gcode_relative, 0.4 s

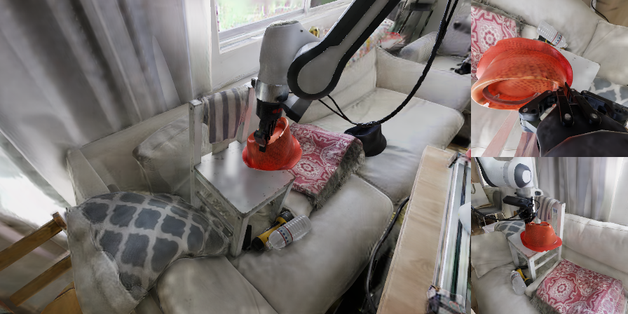R 564 69 422, 3 14 -99, -16 98 13, 9. Camera 272 534 900, 48 -54 -69, -78 -62 -6

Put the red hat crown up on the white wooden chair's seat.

G91 G1 X15.3 Y49.7 Z8.9 A1.2 B-0.9 C-0.5 S8.9
